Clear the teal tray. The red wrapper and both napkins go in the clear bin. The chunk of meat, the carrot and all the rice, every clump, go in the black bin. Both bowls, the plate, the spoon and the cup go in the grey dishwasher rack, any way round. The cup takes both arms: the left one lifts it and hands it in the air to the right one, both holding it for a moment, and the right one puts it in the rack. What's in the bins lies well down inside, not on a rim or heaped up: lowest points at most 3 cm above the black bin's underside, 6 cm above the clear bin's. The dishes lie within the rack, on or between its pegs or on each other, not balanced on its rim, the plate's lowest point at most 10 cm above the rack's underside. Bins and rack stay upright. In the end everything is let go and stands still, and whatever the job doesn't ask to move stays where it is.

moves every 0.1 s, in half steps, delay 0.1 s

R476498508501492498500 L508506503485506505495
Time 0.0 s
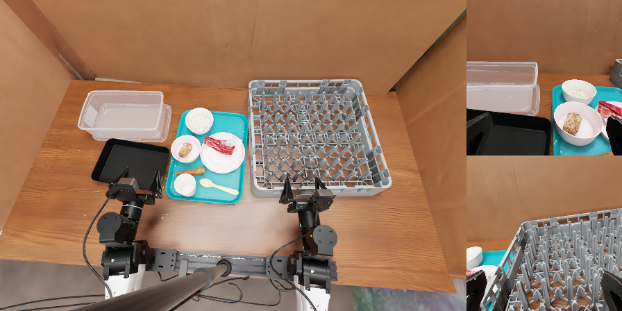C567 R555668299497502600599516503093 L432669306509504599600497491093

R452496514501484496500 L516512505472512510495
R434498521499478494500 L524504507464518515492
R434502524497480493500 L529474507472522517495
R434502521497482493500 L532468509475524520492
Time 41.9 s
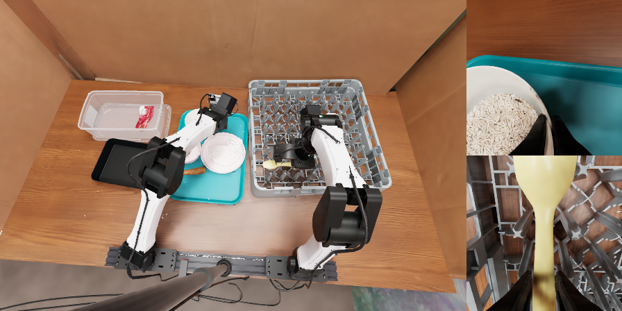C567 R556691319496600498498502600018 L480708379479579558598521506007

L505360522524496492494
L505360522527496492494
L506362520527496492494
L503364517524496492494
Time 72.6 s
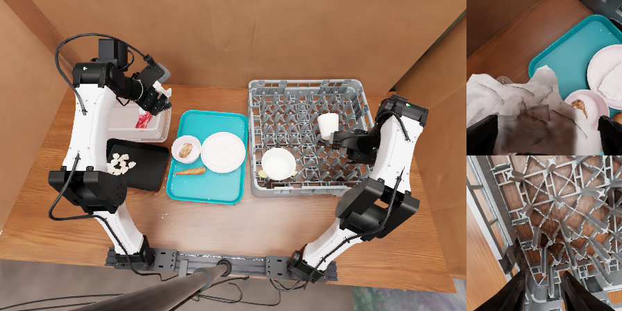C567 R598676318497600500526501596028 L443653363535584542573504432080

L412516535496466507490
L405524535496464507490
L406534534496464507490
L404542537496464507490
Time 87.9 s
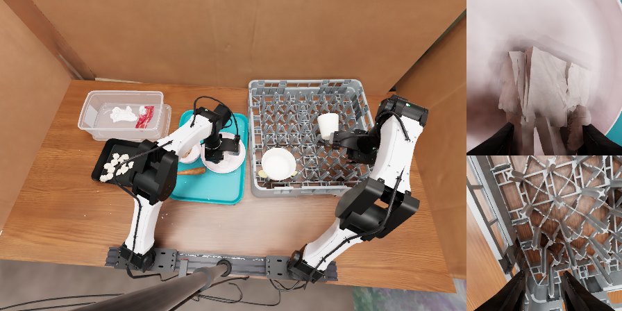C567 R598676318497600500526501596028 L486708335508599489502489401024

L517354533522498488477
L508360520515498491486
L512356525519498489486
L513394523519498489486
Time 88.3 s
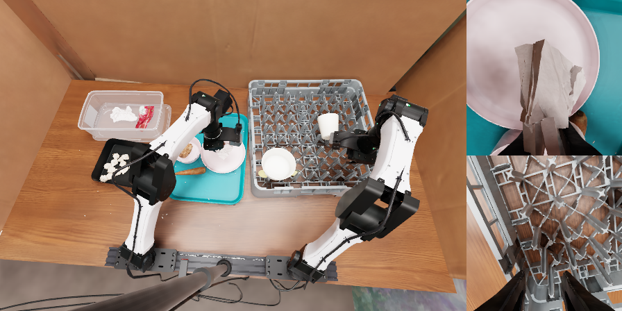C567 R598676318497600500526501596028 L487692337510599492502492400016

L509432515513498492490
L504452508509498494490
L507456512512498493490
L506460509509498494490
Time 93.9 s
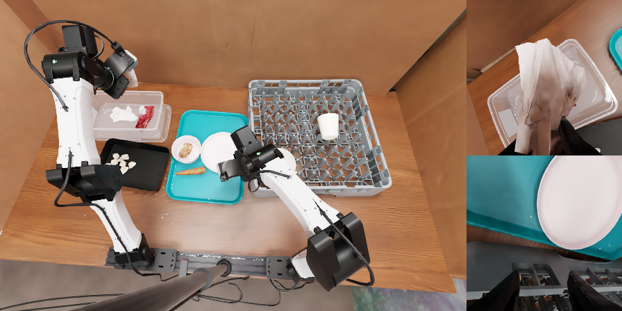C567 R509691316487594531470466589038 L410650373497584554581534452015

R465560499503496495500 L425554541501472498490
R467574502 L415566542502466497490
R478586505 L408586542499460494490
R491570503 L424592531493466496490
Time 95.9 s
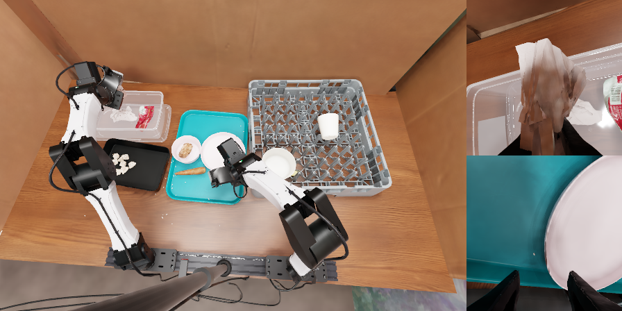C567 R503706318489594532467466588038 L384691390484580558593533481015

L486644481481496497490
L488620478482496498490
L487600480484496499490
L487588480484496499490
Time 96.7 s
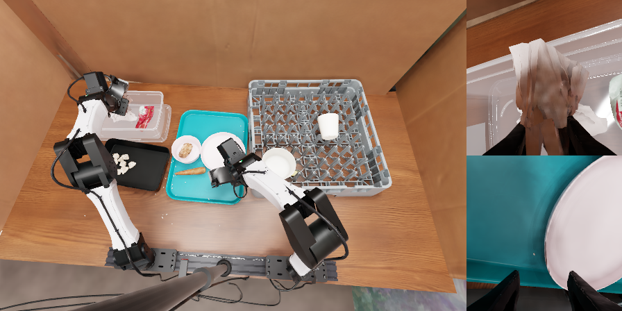C567 R503706318489594532467466588038 L384699390484581557593532481054

L488586478484496499539
L488584478484496499531
L488584478484496499512
L490574479486496500500
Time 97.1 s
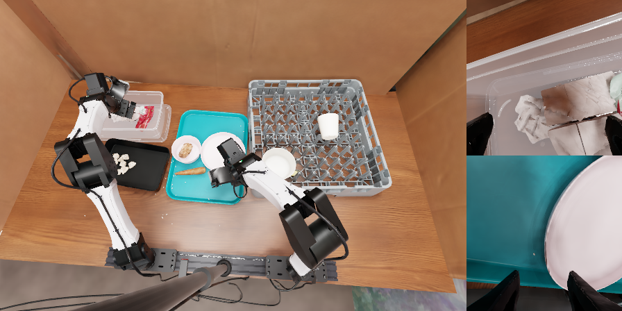C567 R503706318489594532467466588038 L384705389485582555593531480092

L493544486490498501500
L495510497
L496490502
L497480501
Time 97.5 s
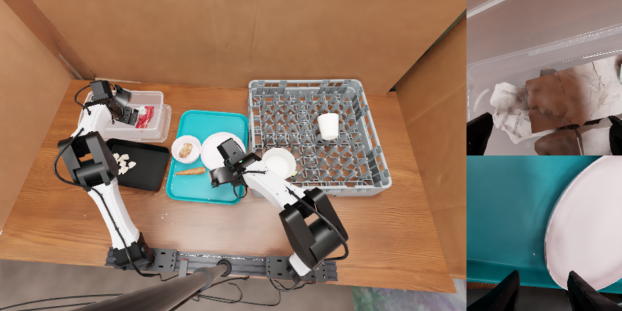C567 R503706318489594532467466588038 L384711387485585550593529480092

L499470497
L503444492
L504420486
L504390486506500502500
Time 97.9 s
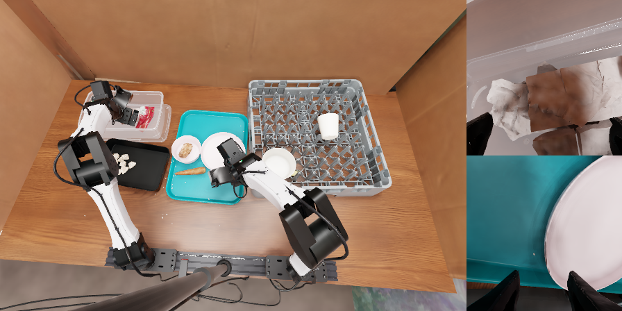C567 R503706318489594532467466588038 L384712384485587546594527478092

L502368494512500503500
L501358503517500504500
L499360509518500505500
L500374512518500505500
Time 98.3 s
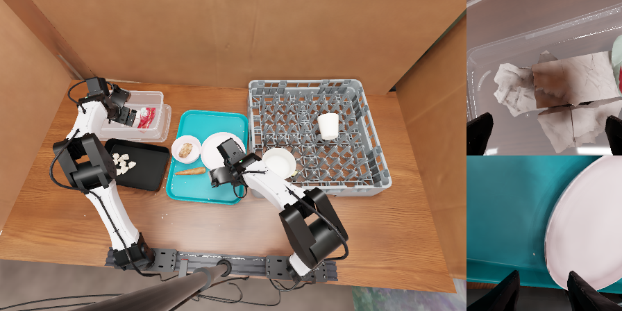C567 R503706318489594532467466588038 L385703381486589544594526478092

L499386509518500505500
L500396507517500504500
L500398507516500505500
L499398509516500505500
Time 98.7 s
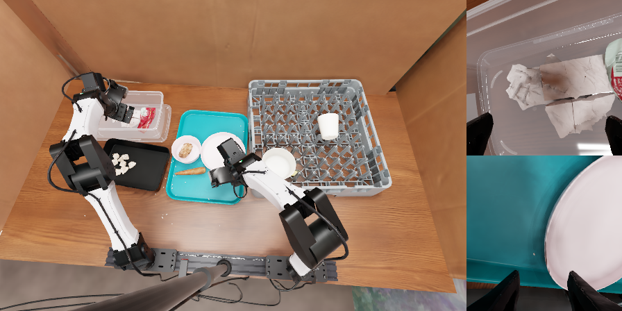C567 R503706318489594532467466588038 L385699381486588544594526478092

L499396509517500504500
L501396510518502505500
L502396508518502505500
L500402507517502504500
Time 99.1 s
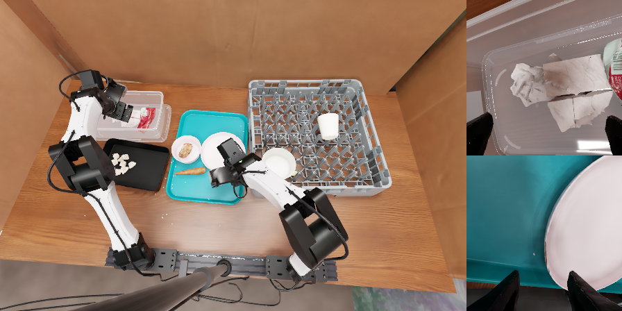C567 R503706318489594532467466588038 L385696380485588545594527478092

L501408510517500504500
L501414510517500504500
L499418509517500504500
L501418510517500504500
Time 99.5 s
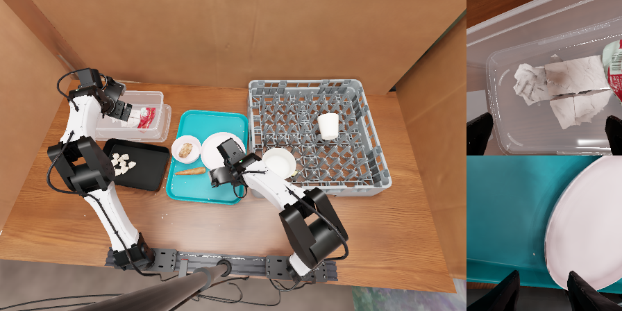C567 R503706318489594532467466588038 L385695380485588545594527478092

L502418508517502504500
L500426507514500504500
L500450507511500502500
L501484503
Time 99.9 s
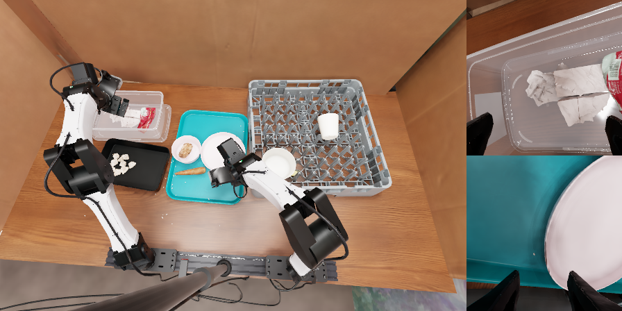C567 R503706318489594532467466588038 L384683382483584552593531481092

L503512499
L501520498
L501518498
L501518498
L501518498
L503518499
L503518499
L501518498
L501516498
R487518506 L501516498
R475536512 L501516498
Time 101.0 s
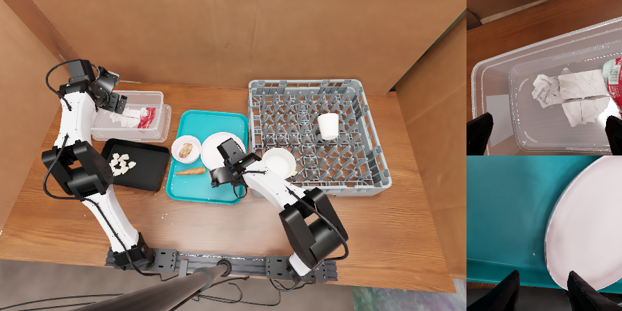C567 R502707319488594533467465588038 L384682382483583552593531481092

R477546513 L501516498
R485540516 L501514498
R491520518 L528512483492500497494
R493508514 L553508468486502496494
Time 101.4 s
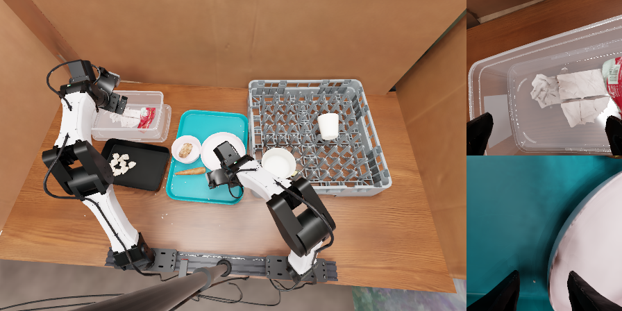C567 R499716320489594531465467588038 L385684381484585551593530480090

R494502513503504502500 L574500457484502495500
R494498513503504502495 L585472462492502497494
R496496509503504502495 L594450463497502498494
R497496508 L589432463500502500500
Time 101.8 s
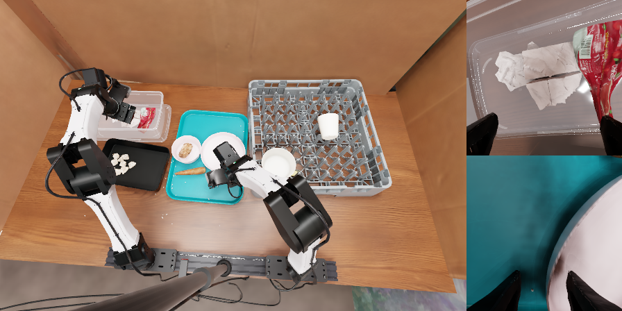C567 R499717321489594531465467588033 L396693373490592537595520475081

R499496509 L563430474
R500496507502504501494 L561440473503500502493
R501498506502504501494 L567452463497498501493
R499498504 L579458456494500498500
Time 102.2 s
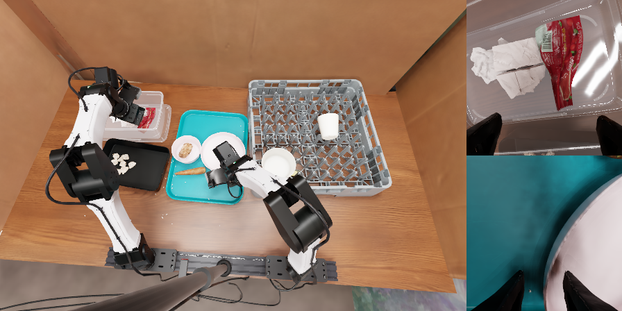C567 R498716321488594532466466588028 L406690367493594532595517473075

R499498504 L565454471
R501500503500502500473 L564452473503500499493
R501500503500502500473 L566454465500500500494
R499500502500500500493 L579460456497500498500
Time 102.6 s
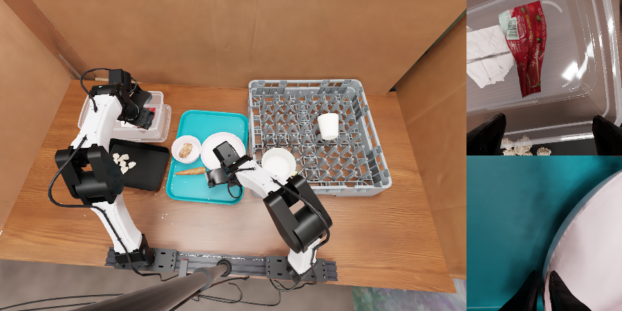C567 R499716321489594533467465588004 L417690361495597525595512471069

L563460470
L563462470502500501495
L565466464498500499495
L560466468
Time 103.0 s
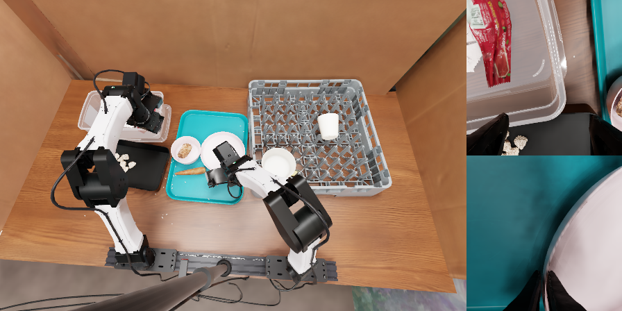C567 R499716321489594533467465588004 L427691355497598518595508470064

R499480502 L563470470501500498500
R499460502 L564474465499500497500
R497430505 L562476464499500497493
R493404510505500503498 L560478468501500498493
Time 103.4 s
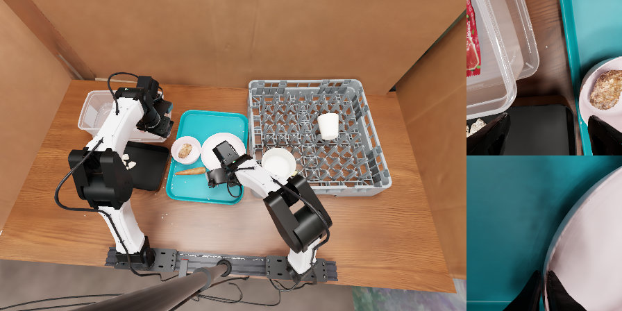C567 R500715320492595529466470589004 L436693351499599513595505469061

R490380515510500507498 L556476470502500497500
R485394523514500512498 L539470480
R490390527516500513498 L539472480505500496500
R500392519511500509498 L543476478505500496500
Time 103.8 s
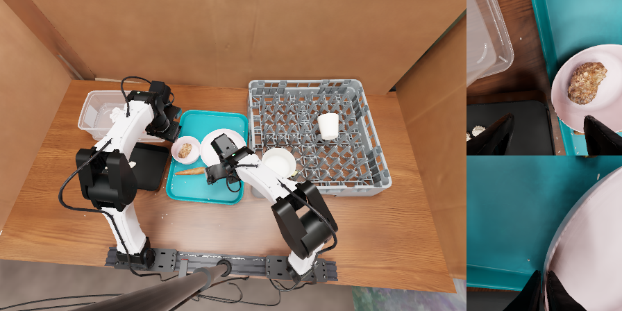C567 R499704320492596528466471589004 L442695347500600509595503469058

R505380518509500508498 L552482472502502497500
R517382533515500510498 L559492472501502496493
R530396539515502510498 L556498477502502494493
R536418533512502508498 L545500482502502494500
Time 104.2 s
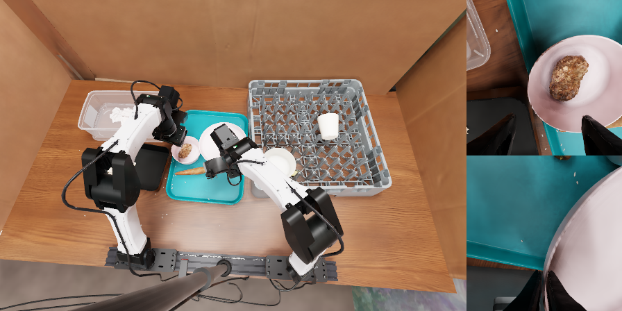C567 R502692322492595529468470590004 L449698342501600504595501468051

R533434526510500507498 L534502496505500496500
R528440523509500508498 L526502505507500497500
R525440521509500508498 L520506506506502499500
R520440520512500508498 L517510504
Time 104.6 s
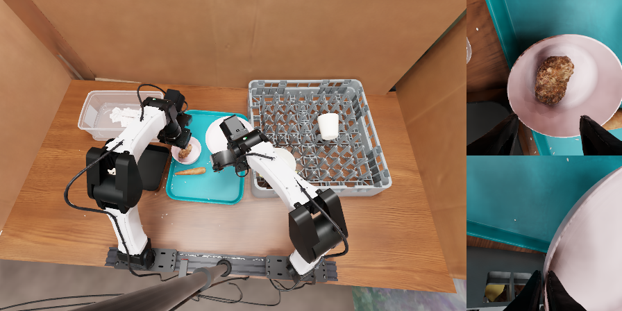C567 R507690325493596528470471591004 L451700342502600505595499469051

R515442517512498508498 L518514502
R514446514512498508498 L518516502
R516444515512498508498 L517518499
R516444515512500508498 L516516501
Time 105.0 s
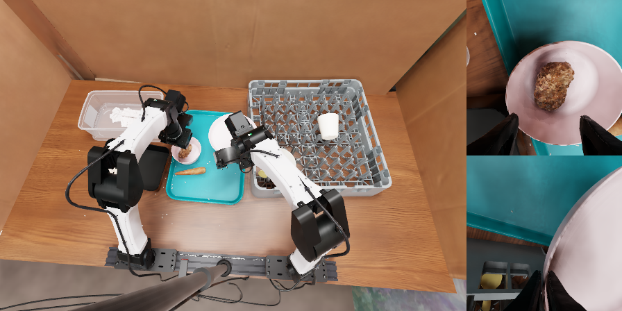C567 R510688327493596528470471591004 L452702343503600505595499469051

R514444514512500508498 L516514501
R509446511512498508498 L517510499
R505448511512498508498 L516506498
R502450508510498507498 L516504498
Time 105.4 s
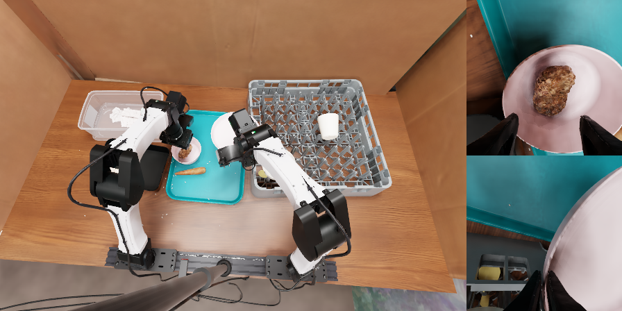C567 R511687328493596529470471591004 L452703343502600505595499469051

R502452508510498507498 L516502498
R502454508510500507498 L516502498
R503456507510500507498 L516502498
R503460507510500507498 L511502498
